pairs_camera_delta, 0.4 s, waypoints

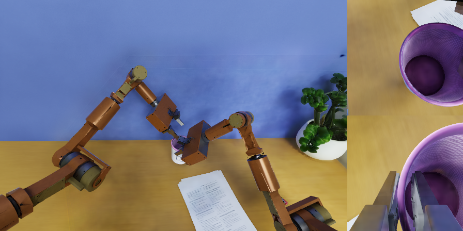R 19 150 681, -62 48 63, 25 -63 73, 7. L 23 61 713, 62 71 33, -23 57 -79, 84. Base. Camera 677, 1 -80 -61

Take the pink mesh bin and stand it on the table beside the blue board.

R: position x=+0 y=+0 z=+0 rotation rx=+0.0 ry=+0.0 rz=+0.1 grip=-7 | L: position x=+5 y=-5 z=+1 rotation rx=+1.0 ry=+0.5 rz=+0.8
